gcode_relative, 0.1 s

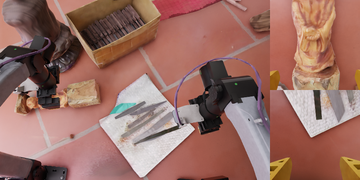R 224 -237 150, -3 5 -100, 95 32 -2, 57. L 293 272 103, 0 0 -100, 97 23 1, 92. Camera 49 -37 793, 37 2 -93, 9 -100 1

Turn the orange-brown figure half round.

T1 G91 G1 X0.0 Y0.0 Z0.0 A0.0 B0.0 C0.0 S57.7
T2 G91 G1 X4.5 Y-0.7 Z-8.2 A0.1 B-1.0 C0.0 S92.8
